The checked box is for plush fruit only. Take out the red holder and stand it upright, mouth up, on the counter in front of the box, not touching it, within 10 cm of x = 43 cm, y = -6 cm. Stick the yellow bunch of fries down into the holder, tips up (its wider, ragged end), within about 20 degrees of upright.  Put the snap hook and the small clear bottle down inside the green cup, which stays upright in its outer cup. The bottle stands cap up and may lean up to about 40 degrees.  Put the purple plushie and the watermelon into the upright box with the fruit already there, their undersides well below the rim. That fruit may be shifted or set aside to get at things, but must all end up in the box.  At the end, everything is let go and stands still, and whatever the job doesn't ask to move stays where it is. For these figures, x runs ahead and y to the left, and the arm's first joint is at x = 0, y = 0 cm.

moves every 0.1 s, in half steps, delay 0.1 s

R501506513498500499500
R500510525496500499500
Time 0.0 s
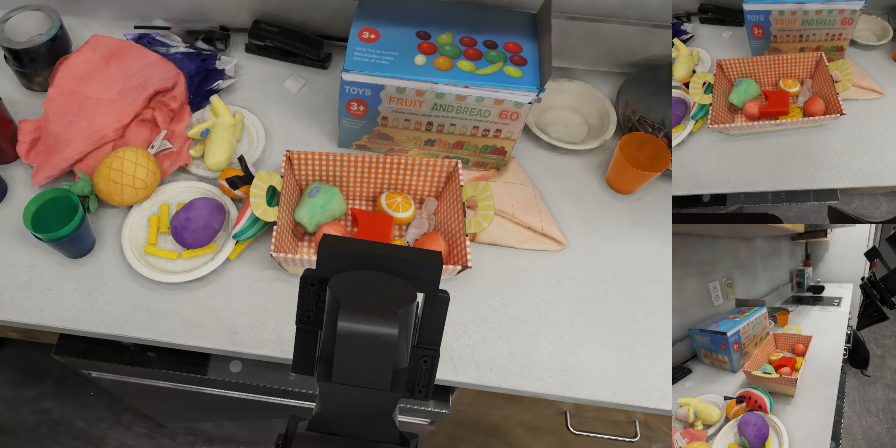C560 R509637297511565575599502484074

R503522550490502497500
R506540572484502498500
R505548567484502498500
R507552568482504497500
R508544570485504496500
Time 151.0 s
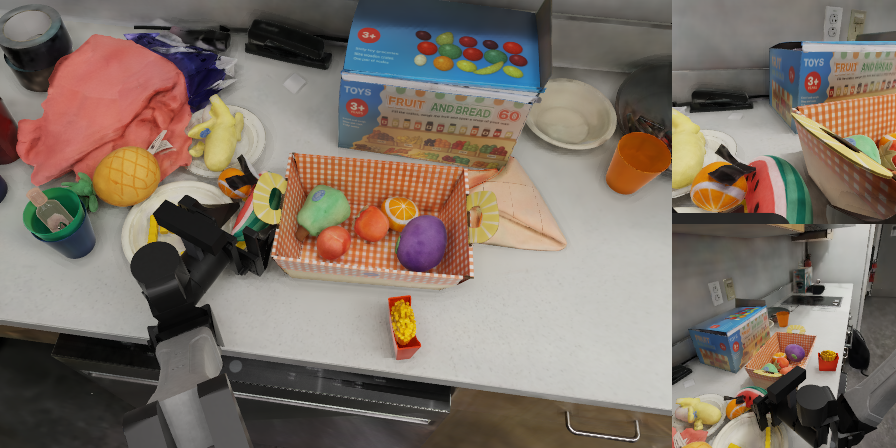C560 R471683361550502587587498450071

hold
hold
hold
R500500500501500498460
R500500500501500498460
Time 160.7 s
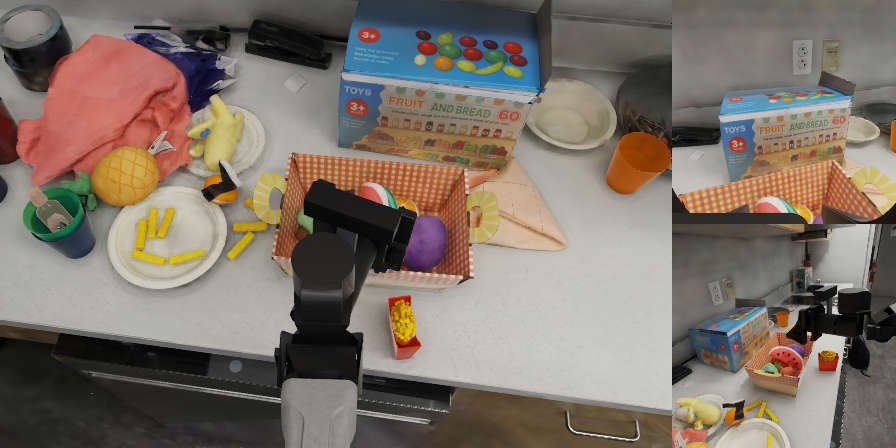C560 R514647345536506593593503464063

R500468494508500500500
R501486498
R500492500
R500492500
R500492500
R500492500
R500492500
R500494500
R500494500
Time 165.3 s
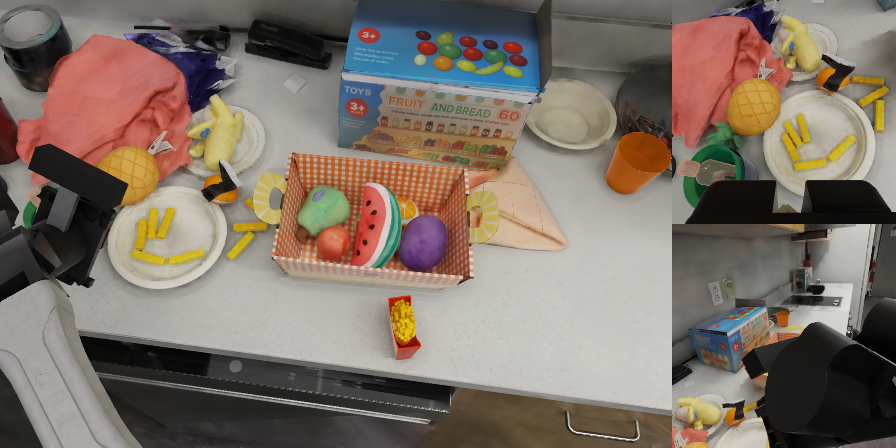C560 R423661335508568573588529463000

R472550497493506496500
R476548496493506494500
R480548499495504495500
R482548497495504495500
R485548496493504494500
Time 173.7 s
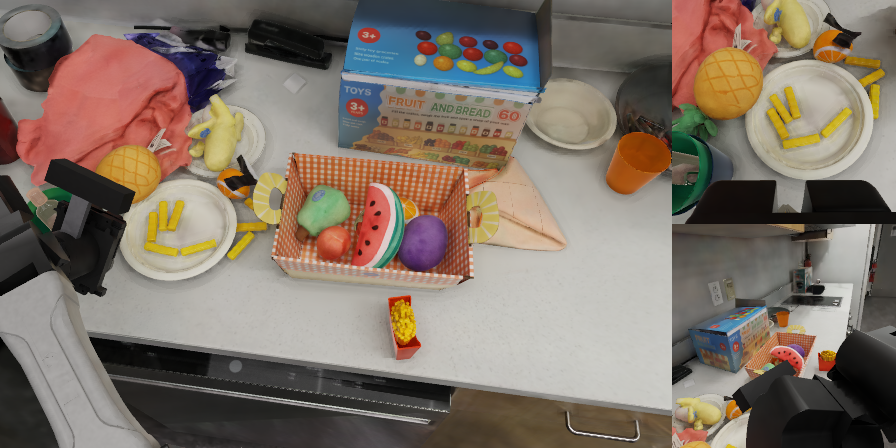C560 R426669334513575565591517463000

R562366462513472489500
R577402460508472484500
R582436464505470481500
R580468461502470478540
R571482459500472477540
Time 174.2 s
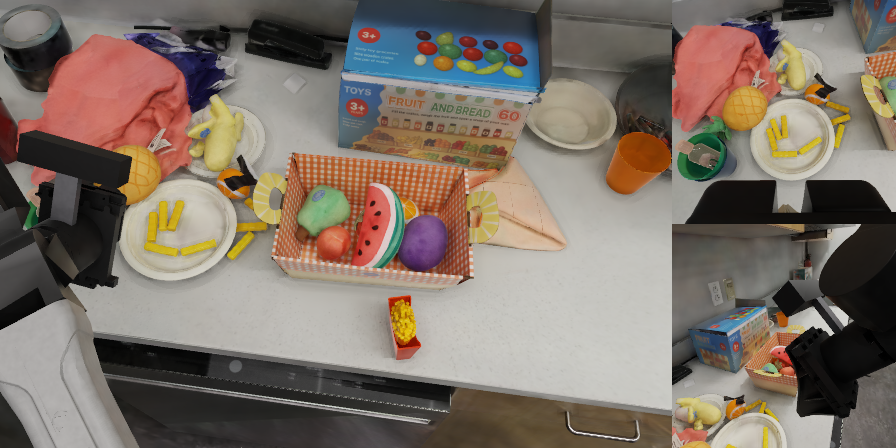C560 R438644326504567574597515480004

R557488463499476481540
R545492469500480485540
R540496475501482488525
R535500478501486488511
R529500483501488490500
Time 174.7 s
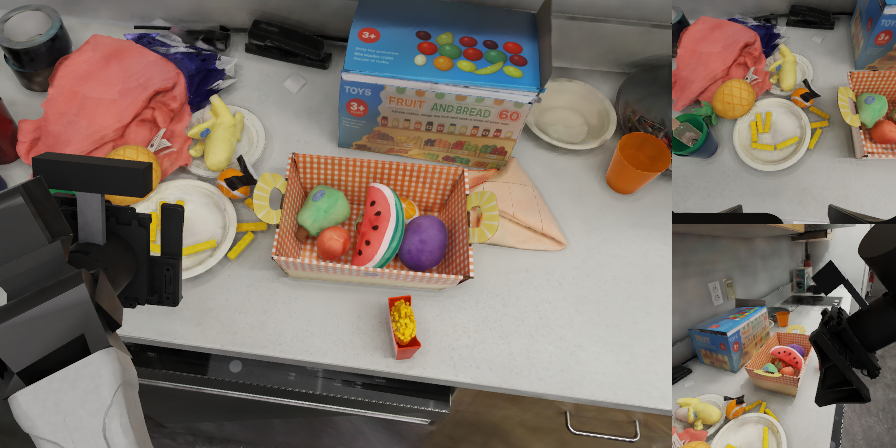C560 R448640319500565576600507494074

R524500486500490492500
R521502489500494494500
R521502491500494494500
R519502491501496496500
R519502491501496496500
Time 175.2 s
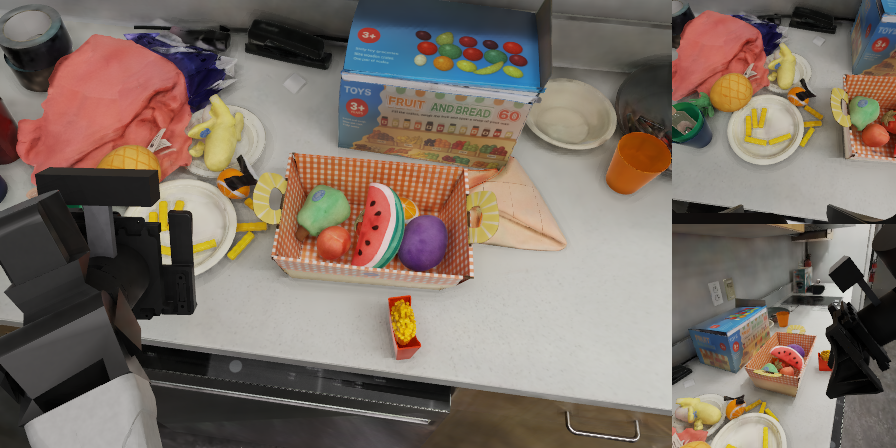C560 R452640316498565576600503500072

R519502492
R514502495
R511504499
R508506502
R506506502
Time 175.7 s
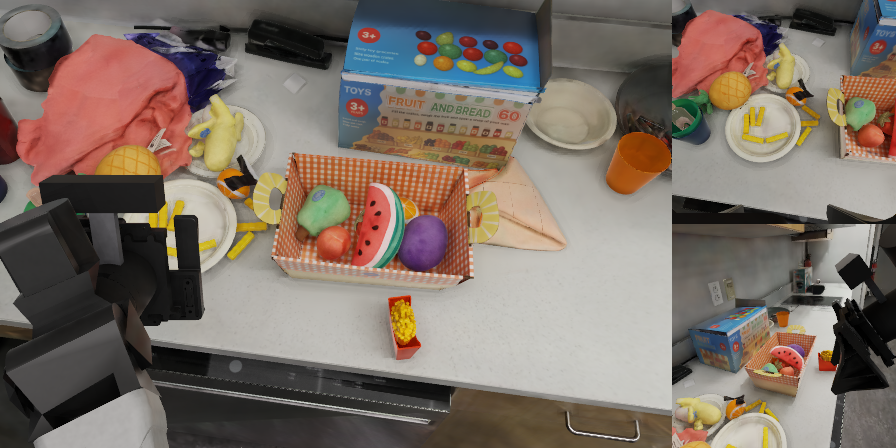C560 R454639315497564577600502502072

R506504502
R506506502
R506504502
R504504501
hold
hold
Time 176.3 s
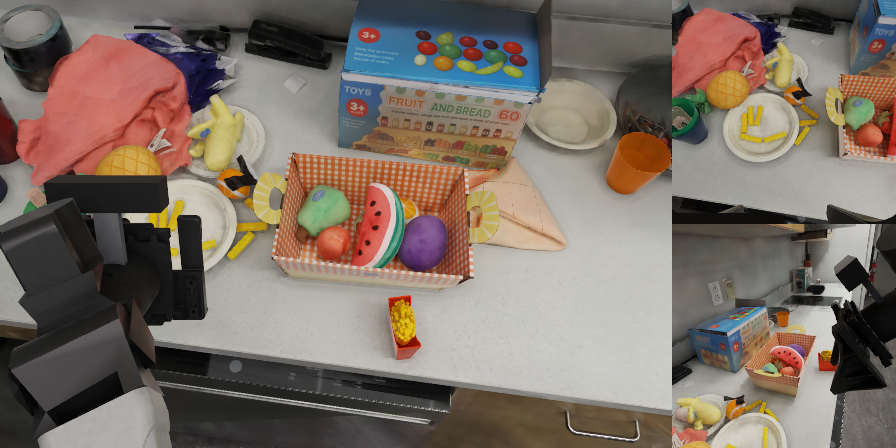C560 R454640315498564576600502501072

hold
hold
hold
hold
hold
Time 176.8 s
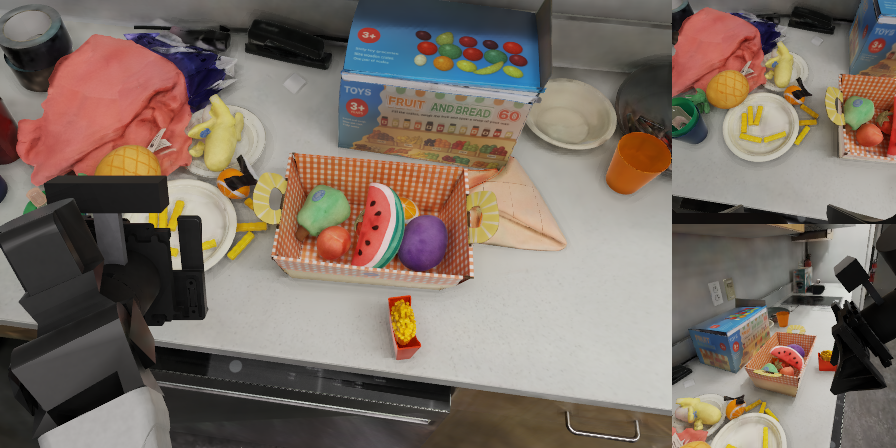C560 R454640315498564576600502501072

hold
hold
hold
hold
hold
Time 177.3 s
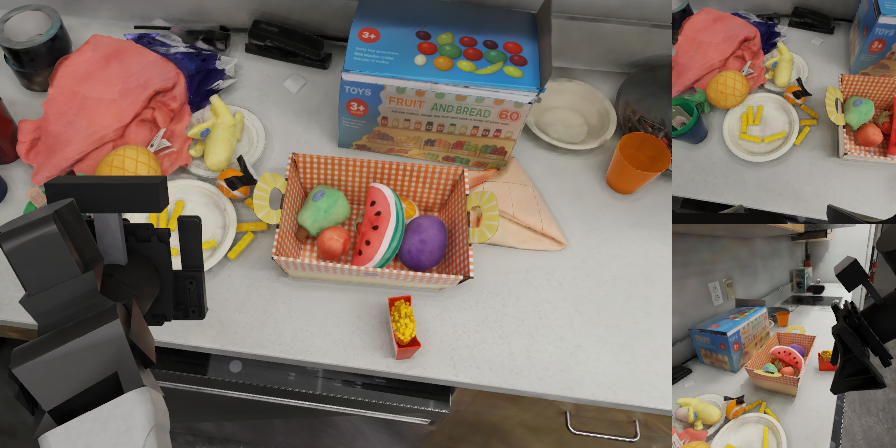C560 R454640315498564576600502501072

done
